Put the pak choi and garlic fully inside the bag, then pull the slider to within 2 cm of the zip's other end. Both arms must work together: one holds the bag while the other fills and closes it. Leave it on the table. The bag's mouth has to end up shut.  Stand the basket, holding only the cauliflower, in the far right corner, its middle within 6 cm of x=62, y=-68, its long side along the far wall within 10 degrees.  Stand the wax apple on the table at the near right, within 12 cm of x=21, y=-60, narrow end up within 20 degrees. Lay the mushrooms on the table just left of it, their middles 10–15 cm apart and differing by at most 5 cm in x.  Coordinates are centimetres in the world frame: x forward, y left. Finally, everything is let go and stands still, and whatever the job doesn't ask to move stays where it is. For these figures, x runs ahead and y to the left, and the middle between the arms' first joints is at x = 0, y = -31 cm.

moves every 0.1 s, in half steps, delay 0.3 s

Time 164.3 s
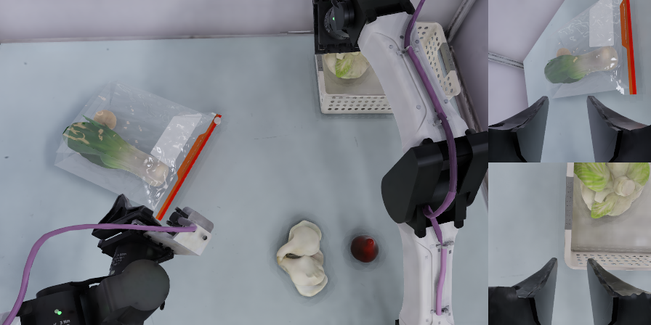C563 R540659396499578562600499503031 L459653309504524597563575479040

R500510506
R500510506
R500510506
R500510506
R500510504
R500510504
R500510504
R500510504
R500512502
R500512500
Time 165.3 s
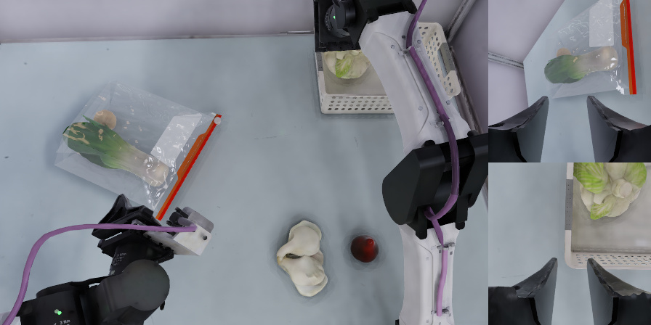C563 R540659396499578563600499503031 L459653309504524597563575479040

R500510500
R500510500
R500510498
R498506498
hold
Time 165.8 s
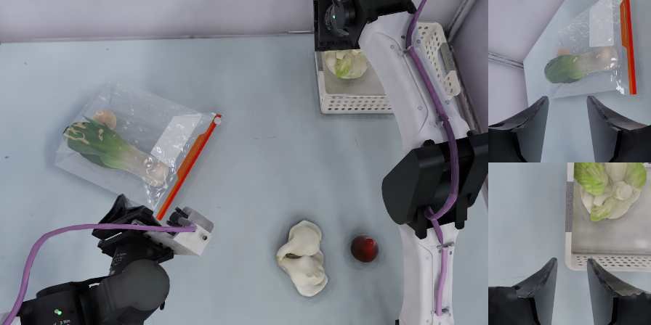C563 R540659397499577563600499503031 L459653309504524597563575479040

hold
hold
hold
hold
hold
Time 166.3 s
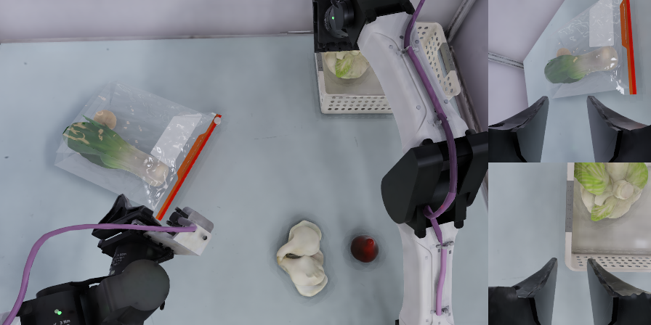C563 R540660397499578563600499503031 L459653309504524597563575479040

hold
hold
hold
hold
hold
